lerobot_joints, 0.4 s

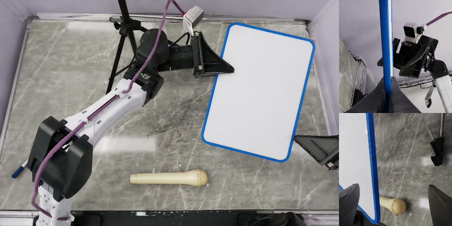R joints -43 56 49 -49 -62 4, 232 -323 229, 80 47 -39, 2 -66 -75, 78. L joints -34 130 101 37 52 -81, 402 -142 269, 8 -99 8, -25 6 97, 4. Camera 141 8 738, 29 -1 -96, 0 -100 1
{"right_j1.pos": -43.0, "right_j2.pos": 56.3, "right_j3.pos": 49.4, "right_j4.pos": -49.4, "right_j5.pos": -62.3, "right_j6.pos": 3.6, "right_grip.pos": 90, "left_j1.pos": -33.8, "left_j2.pos": 130.0, "left_j3.pos": 100.6, "left_j4.pos": 36.6, "left_j5.pos": 51.7, "left_j6.pos": -81.2, "left_grip.pos": 5}

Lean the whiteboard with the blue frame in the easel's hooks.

{"right_j1.pos": -42.2, "right_j2.pos": 49.7, "right_j3.pos": 49.9, "right_j4.pos": -51.5, "right_j5.pos": -48.8, "right_j6.pos": -9.6, "right_grip.pos": 91, "left_j1.pos": -38.7, "left_j2.pos": 140.0, "left_j3.pos": 106.6, "left_j4.pos": 45.5, "left_j5.pos": 41.1, "left_j6.pos": -63.3, "left_grip.pos": 0}
